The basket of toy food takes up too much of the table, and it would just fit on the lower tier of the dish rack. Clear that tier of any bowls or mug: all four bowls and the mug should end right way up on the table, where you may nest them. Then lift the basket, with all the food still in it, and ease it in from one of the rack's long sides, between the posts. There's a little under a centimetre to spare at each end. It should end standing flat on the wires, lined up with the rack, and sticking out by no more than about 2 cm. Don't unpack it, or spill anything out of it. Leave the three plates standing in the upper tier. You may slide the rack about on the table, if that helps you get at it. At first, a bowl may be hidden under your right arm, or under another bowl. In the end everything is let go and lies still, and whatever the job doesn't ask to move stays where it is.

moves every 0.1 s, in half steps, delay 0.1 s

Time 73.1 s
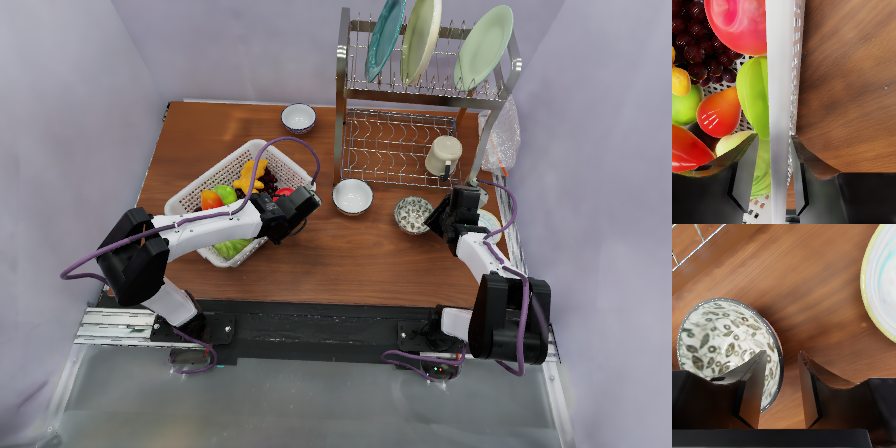C563 R574716366512574566581531450030 L460709357488582555566549442029

R519408524518482482505 L531428470498498496508
R515438538521474475505 L522430467496496499508
R512470549522470469509 L518430466496496500512
R512476565528468466506 L516430468498494500507
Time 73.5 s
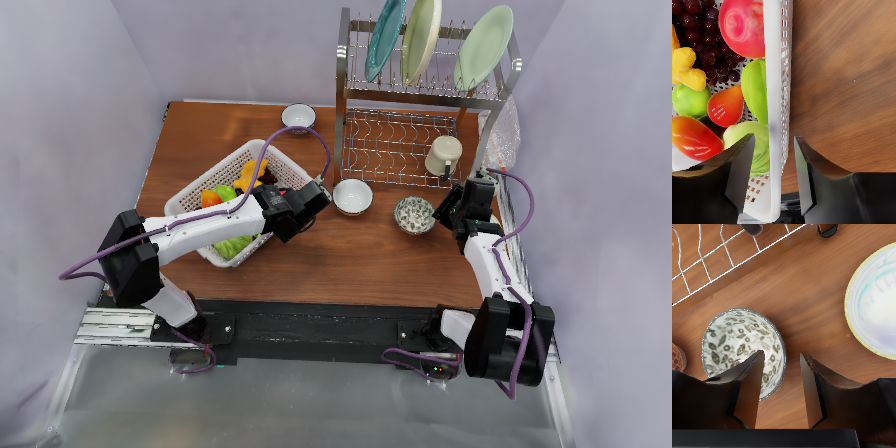C563 R577705368512569572586528458035 L467698354491583556566546441037

R516476577532466464510 L507454475498494502505
R516476581534466464506 L498478484499494504500
R516470581537466461500 L489498491497494506500
R516466577540466463500 L490502497499494506500
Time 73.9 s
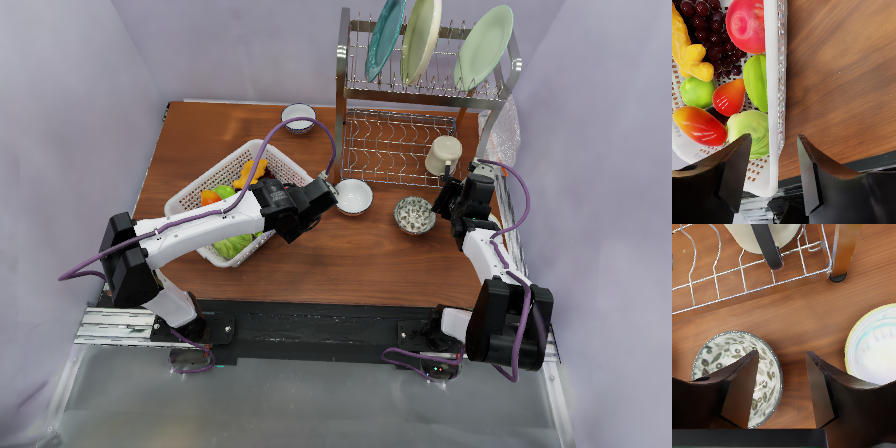C563 R579705376510559580595519474046 L469690350493583555567545441043

R509466557533472472500 L496502500
R506470552527478476500
R502472548522484481500 L500500504
R501482544518486486500 L503502506
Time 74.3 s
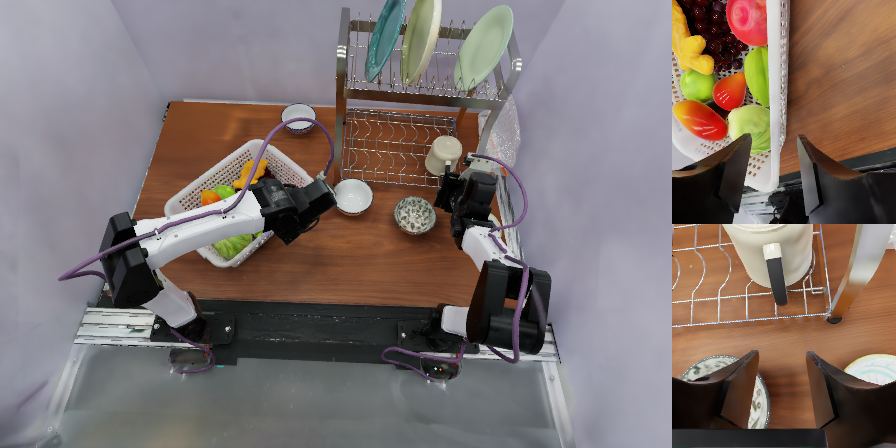C563 R581703383508548587599509487046 L468690349491583554567546441043

R501484540517488488500 L502502504
R501480538517490490500
R500476536517492490500
R502476536517492492500
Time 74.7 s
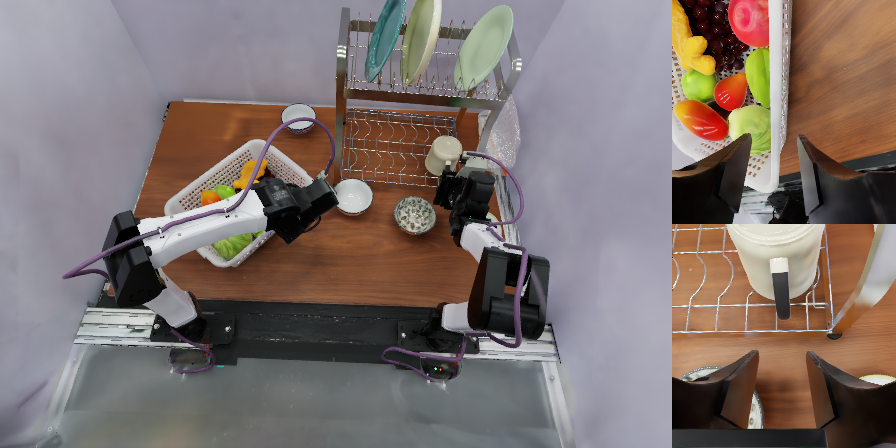C563 R581704387506545589600504492046 L468691350489583555567547442043

R502476536515492492500
R502476532513494494500
R501474526513496494500
R501470524514496496500
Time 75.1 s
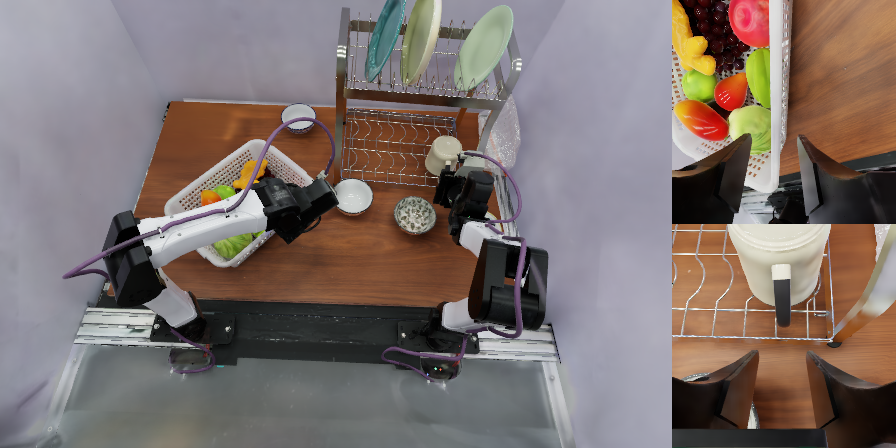C563 R581705389504544590600502494046 L468691350489583555567547442043

R501468522512498497500
R500472520510498497500
R500474518510498497500
R500474518510498499500
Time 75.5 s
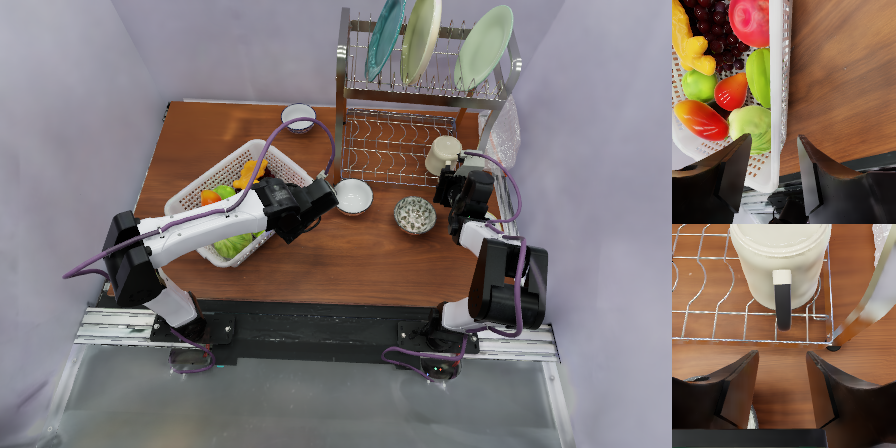C563 R581705390504542591600501495046 L468690350489583555567547442043

R500476518508498499500
R500482512506498499500
R499492506
hold
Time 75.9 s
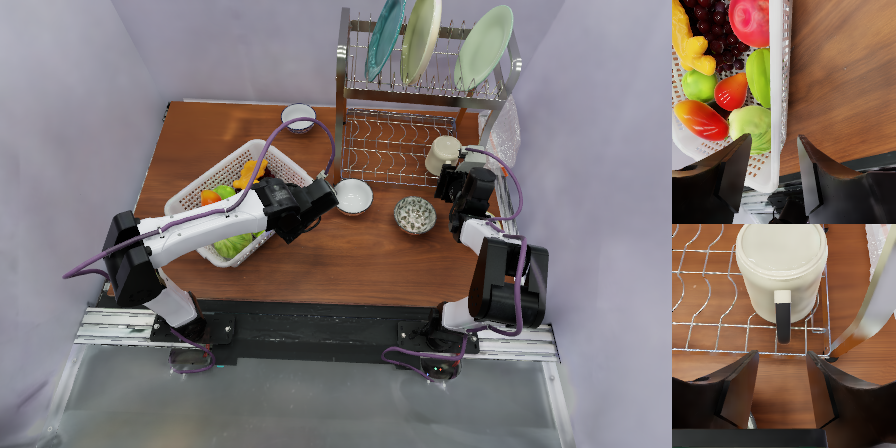C563 R581701392504538592600501496046 L468690350489583555567547442043

R500506496
R500506496
R500506496
R500506496
R500506496
R500506496
R500506496
R500506496
R500506496
R500506498
R500506496
R500504498
R500504498
R500504498
R500504498
R501506512
R503508528
R503512540
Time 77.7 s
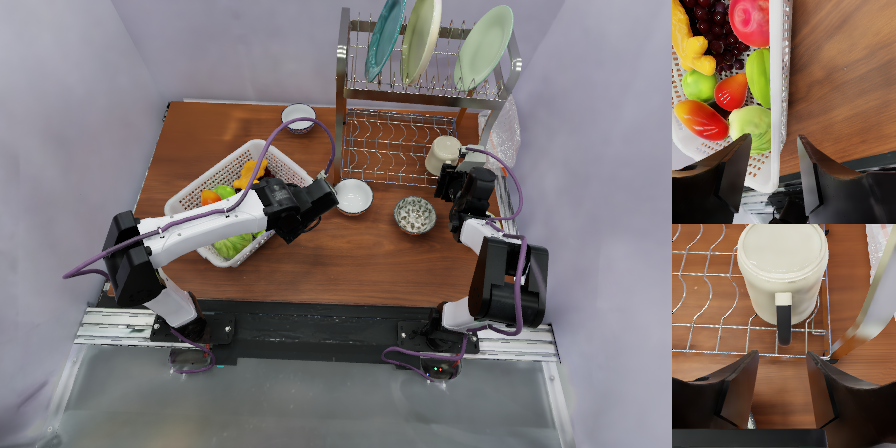C563 R581702392503539592600501496046 L468690350489583555567547442043

R504498552
R505480556512502499500
R503472554514502498500
R502470548514500498500
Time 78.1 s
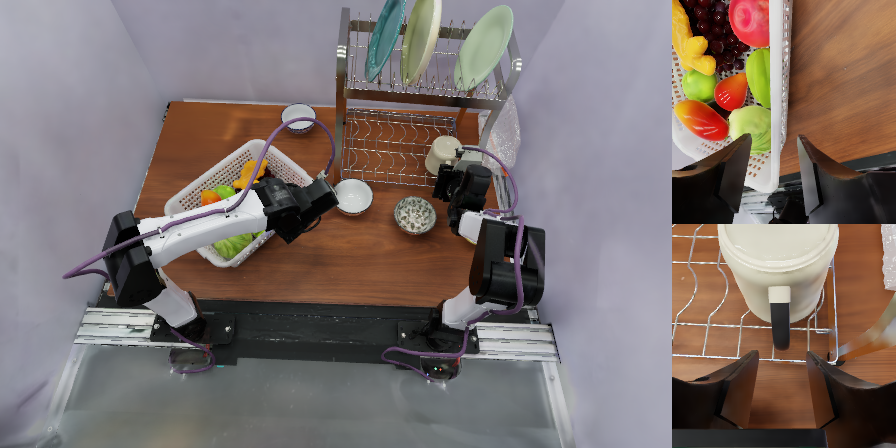C563 R582708396503544590600502496046 L468690350489583555567547442043

R501472544512500499500
R500470536512502499460
R500468530512502499460
R497468525510502499465
